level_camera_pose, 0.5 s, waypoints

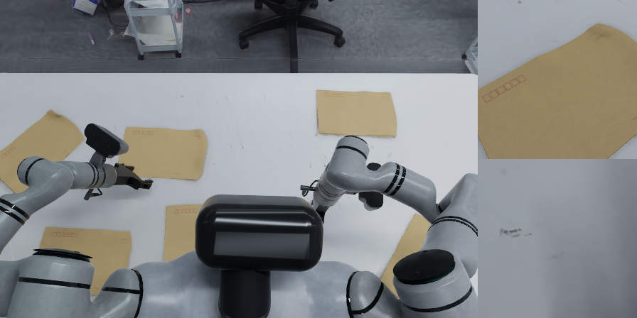R 192 897 296, 0 100 3, -13 3 -99, 47. L -266 895 395, 28 88 38, 81 0 -59, 63. Camera 944, 0 89 45, 100 0 0
R548724324500600503487503401047 L433724349528588538581500441063

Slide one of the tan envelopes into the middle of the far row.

R563724324501600503464503407046 L439724361544577547573500432064
